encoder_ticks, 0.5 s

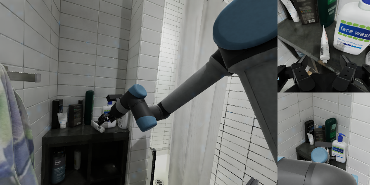R joints -164 -66 111 -182 -86 -3, 629 337 362, 68 26 -69, 36 -93 0, 70. Camera 24 518 591, 85 -53 -8, -52 -85 9
183,1298,3312,-18,1066,2008,70

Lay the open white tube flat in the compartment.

183,1395,3240,-22,1068,2002,54
